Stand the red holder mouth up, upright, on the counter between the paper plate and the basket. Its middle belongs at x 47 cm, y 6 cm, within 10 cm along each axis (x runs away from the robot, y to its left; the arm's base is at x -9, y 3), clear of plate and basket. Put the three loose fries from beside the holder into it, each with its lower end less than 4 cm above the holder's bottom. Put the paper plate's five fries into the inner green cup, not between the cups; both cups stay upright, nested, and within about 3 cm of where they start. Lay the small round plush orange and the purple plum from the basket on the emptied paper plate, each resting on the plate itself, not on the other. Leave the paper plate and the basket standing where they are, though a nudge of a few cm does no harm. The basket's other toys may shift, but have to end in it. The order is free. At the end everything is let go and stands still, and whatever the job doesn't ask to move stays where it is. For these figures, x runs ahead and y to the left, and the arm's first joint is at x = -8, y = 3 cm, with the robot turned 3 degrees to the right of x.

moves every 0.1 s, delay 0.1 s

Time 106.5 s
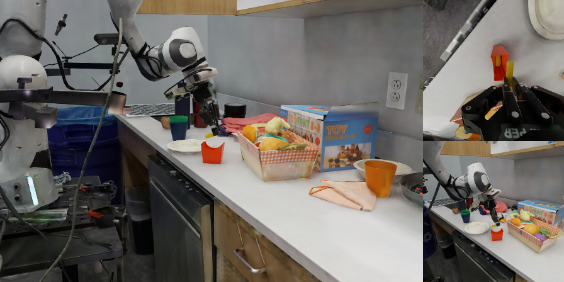C513 R505566565533594491532499595012e404439517

R499493488497493497490
R500492490498496498490
R500492492498498498490
R501493493
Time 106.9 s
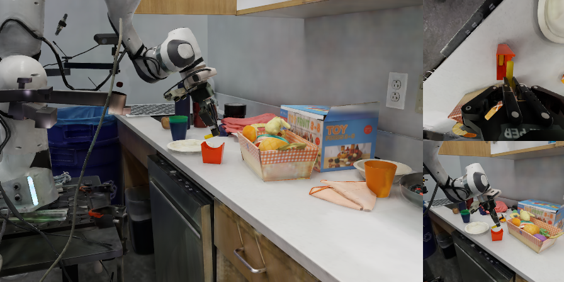C513 R504566564535593491526500597012e403439516

R500493493
R500494493
R500494494
R499496496
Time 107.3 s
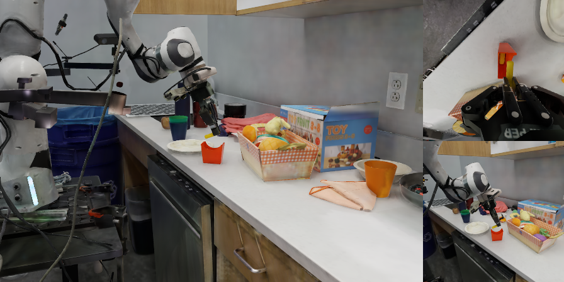C513 R505565563536593491525500597012e402439515

R499498498
hold
hold
hold
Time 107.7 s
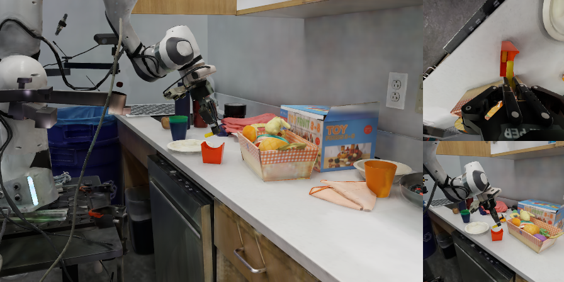C513 R505564561537593490524500597012e401438515

hold
hold
hold
hold
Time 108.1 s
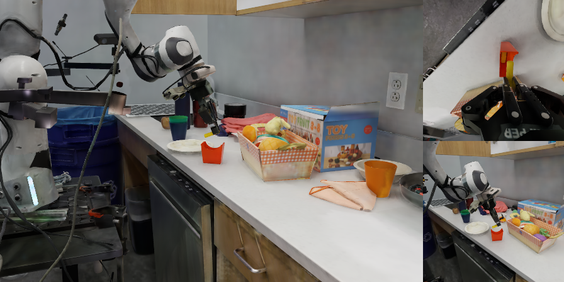C513 R504564562537593490525500597012e401438515

hold
R501506501
R501512501500499500490
R501523502
R502533502
R502532503
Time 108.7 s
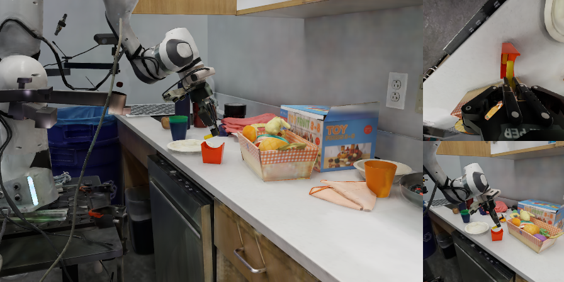C513 R504567561537592490525501597012e402439515

R503528503
R504518504
R505509505
R505504505501499500514
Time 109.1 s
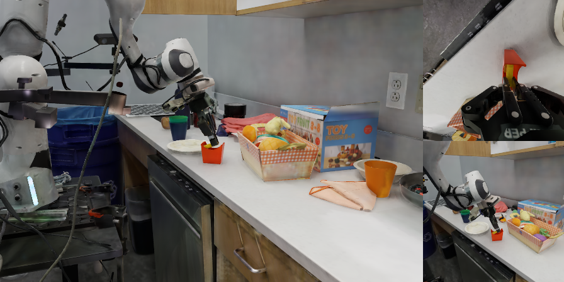C513 R503574561536593490525501597012e406441518

R506501505501499499510
R506501505501499499509
R506502504
R504497502501500501500
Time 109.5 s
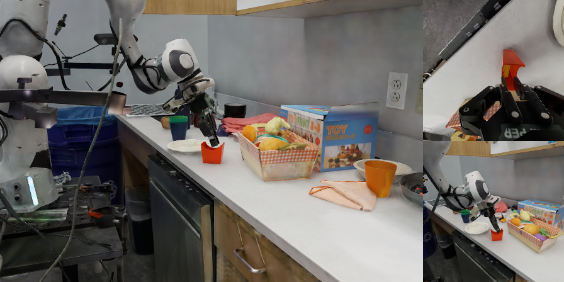C513 R504574562537593491524500597021e407441518

R502491500500499502500
R507475498501496506500
R512461496501493510500
R523447492501491514540
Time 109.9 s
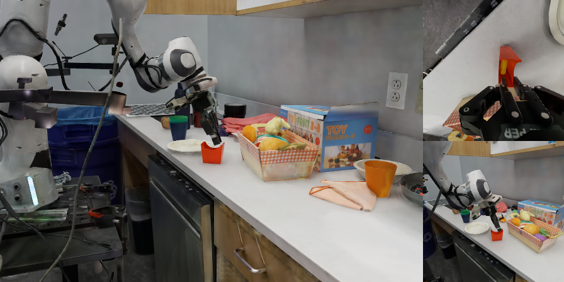C513 R506572563535593492523499597021e407441518

R531438490501489516540
R538443490501488517540
R541453491502487518538
R536473495502488517528
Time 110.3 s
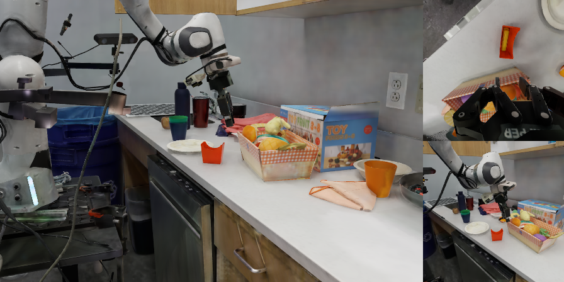C513 R519553558521598496514501599054e408441516

R530492500502489515518
R523504504502491513509
R516508507502492511500
R511506507503494509500
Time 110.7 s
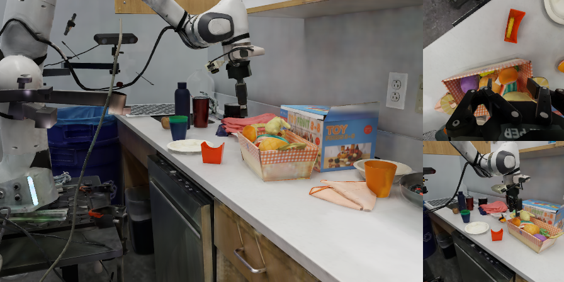C513 R527551556512599497507502600072e414444517

R507503507503494509500
R504502505503495508500
R503502505503495508500
R503503505503495508500
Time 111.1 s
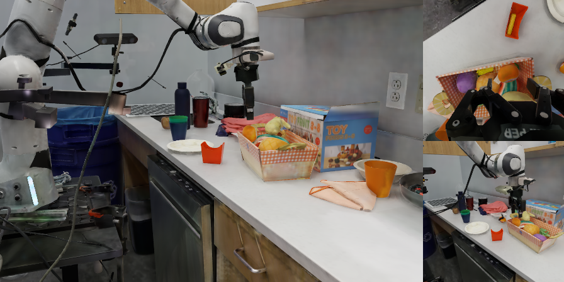C513 R531553556507600497503503600072e420448518

R502502505503495508500
R500501505503496506500
R498499506503497505500
R495497506503497504500
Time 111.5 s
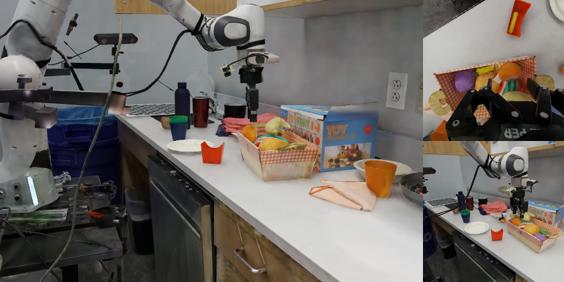C513 R533555556504600497501503600072e423450519

R493496506504498504500
R493495505504498504500
R493495505503498504500
R494495503502498503500
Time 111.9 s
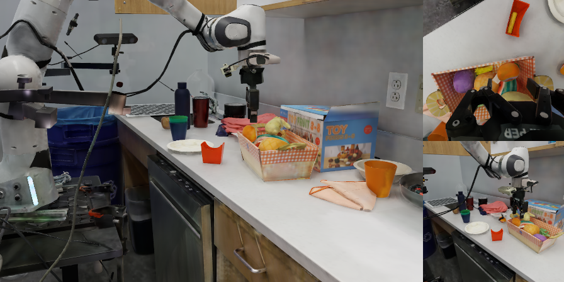C513 R533555557503600498500502600072e424451519

R496496502502499502500
R497498502
R498499500
hold
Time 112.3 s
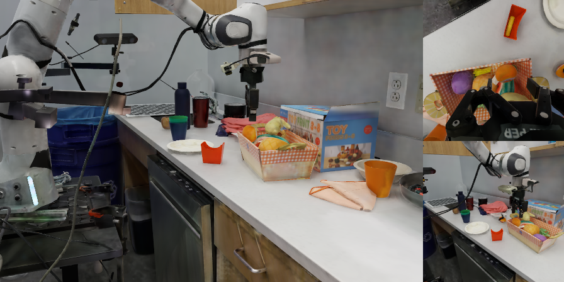C513 R532554558500600500499500600072e424451518

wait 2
R500505500
R502511501
R502524501
R503536501
R504541501
R505541502
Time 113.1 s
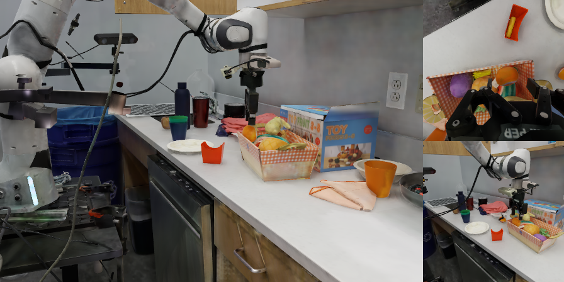C513 R531560558499600500499500600072e426452519

R505530502
R504518501
R504509501500500498460
R504504501500500498460
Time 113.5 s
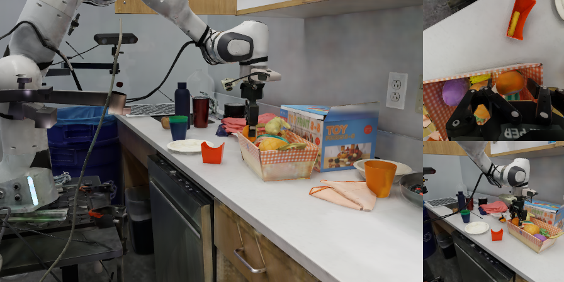C513 R531566558498600500499500600070e428455520

R504503501500500498460
R504503501500500498460
R503503501500500498460
R502504501500500498460
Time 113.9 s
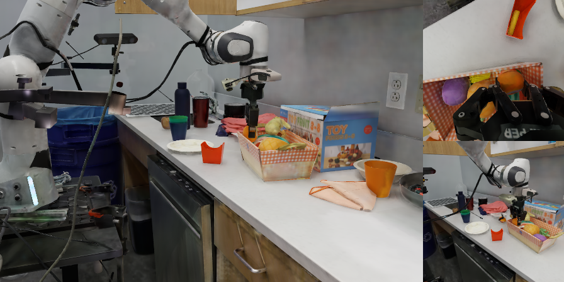C513 R532566558499600500499500600044e428455520

R500498500500500499460
R499492500500500499460
R499478500
R498466501
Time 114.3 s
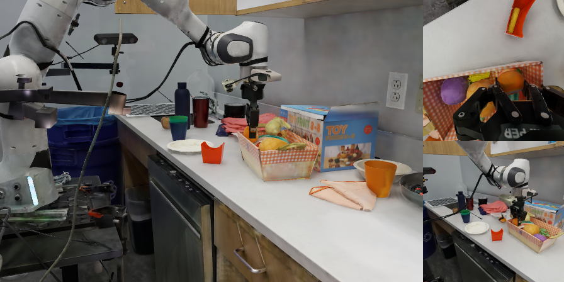C513 R533567558500600500499500600044e428455520

R493462505500503500490
R487463508499505501490
R478473515499510502490
R471483521499514502490
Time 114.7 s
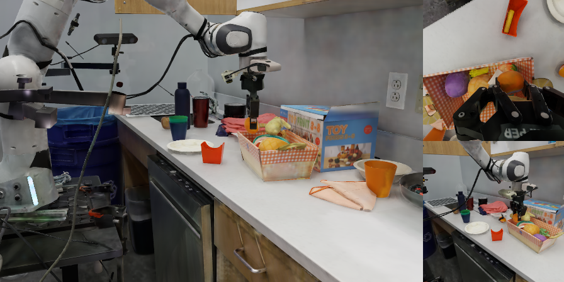C513 R533559560502600501501499600044e425452519

R463491527499516503490
R457495529499517503490
R462495523499514502490
R462494523499514501490
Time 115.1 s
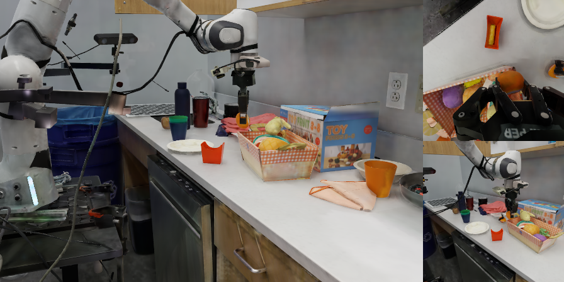C513 R524557570500600501515499599044e421450521

R462493523499514501490
R462493524499514500490
R461493527499514500490
R460494528499514499490
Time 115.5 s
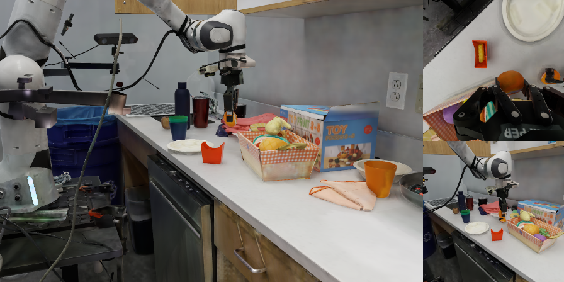C513 R514557579499600501527500596044e417447523

R460494528499514499490
R469494518499510499490
R470494517499510499490
R469494518498511499490
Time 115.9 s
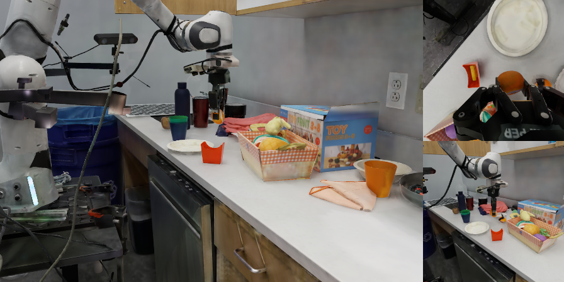C513 R505557587499600501535499594044e413446524

R465495523498513499490
R472495518498510499490
R471496519498510499490
R471497520498512499490
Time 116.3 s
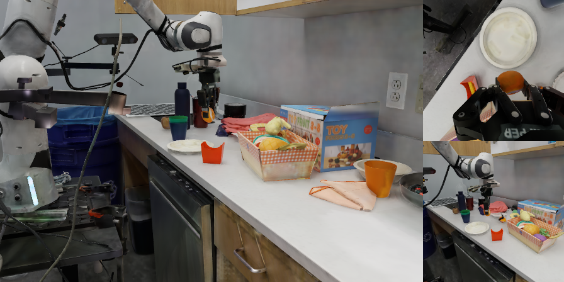C513 R496557596499600501545500589044e410445526

R469499522498513498490
R467506524498513498490
R466512524498514498490
R470515520499513499490
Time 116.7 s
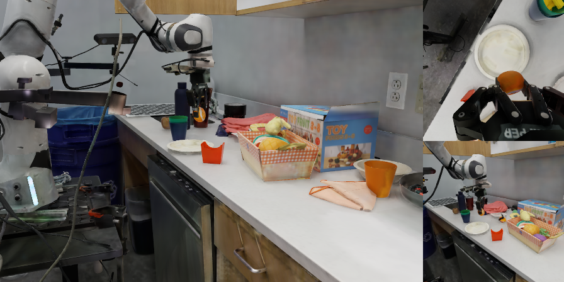C513 R486559605499600501555500584044e408444528

R474522517499513499490
R478529516498514499490
R482532514498513499490
R486536512498511499490
